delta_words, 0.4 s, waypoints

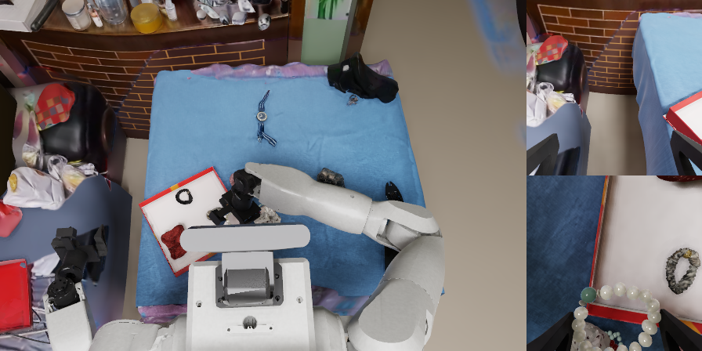R -106 1242 445, -23 95 -20, -66 0 75, 66. L -531 1183 392, -4 37 93, 100 0 4, 89. Camera 1343, -2 90 43, 100 2 0

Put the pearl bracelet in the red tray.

R left 137 down 11 away 23 tipaway 0 close 5 L right 0 tipaway 0
